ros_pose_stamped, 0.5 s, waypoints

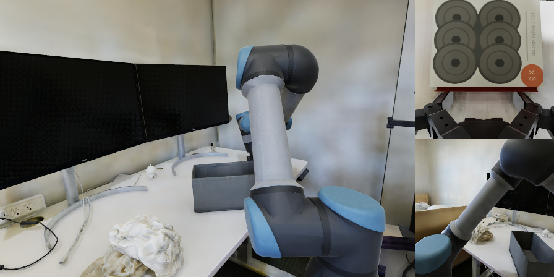R 328 -552 15, -31 5 -95, 15 99 0, 85. Camera 54 494 441, 46 -86 -23, -89 -46 -5
pose: {position: {x: 0.3280, y: -0.5523, z: 0.0148}, orientation: {x: -0.073, y: -0.985, z: -0.012, w: 0.157}}
gripper: {position: 0.0849}

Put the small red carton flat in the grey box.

pose: {position: {x: 0.2862, y: -0.5505, z: 0.0174}, orientation: {x: -0.135, y: -0.978, z: -0.022, w: 0.157}}
